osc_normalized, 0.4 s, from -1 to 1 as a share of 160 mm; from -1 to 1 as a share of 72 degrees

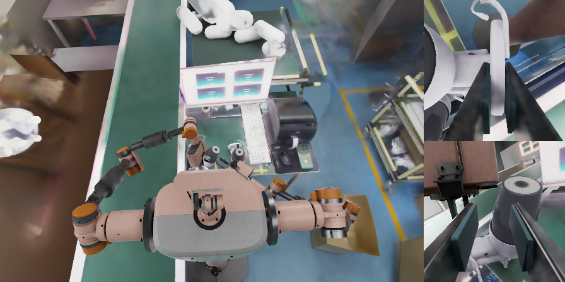R 347 -57 221, 65 76 -1, 71 -62 -34, 28. L 339 40 179, -33 -11 -94, -88 38 27, 8. Camera -160 -15 1309, 50 0 -87, -5 -100 -3

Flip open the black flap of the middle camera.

[0.027, -0.005, -0.065, -0.013, 0.027, -0.027, 0.30, 0.001, 0.002, 0.000, 0.000, 0.000, 0.000, 1.00]
